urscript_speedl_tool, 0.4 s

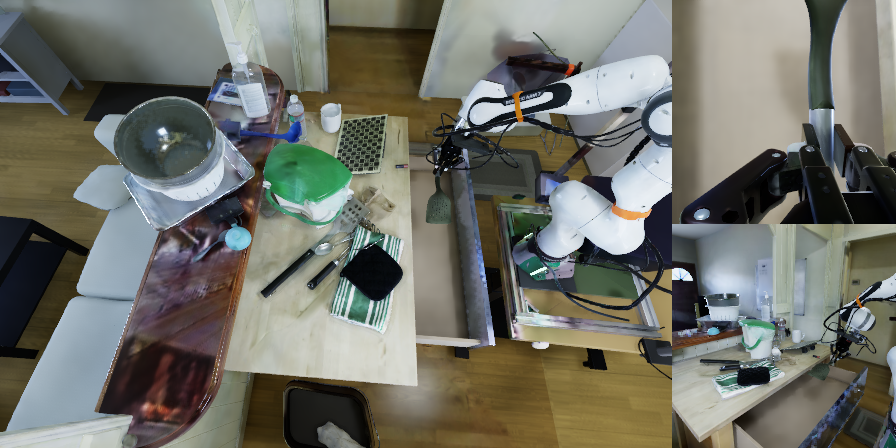R 391 982 722, -31 87 -38, -95 -29 11, 17. Camera 1014, 0 89 45, 100 0 0

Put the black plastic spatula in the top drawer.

speedl(in_tool([-0.086, -0.022, 0.125, 0.02, 0.00, 0.01]), a=5)
rq_move(255)
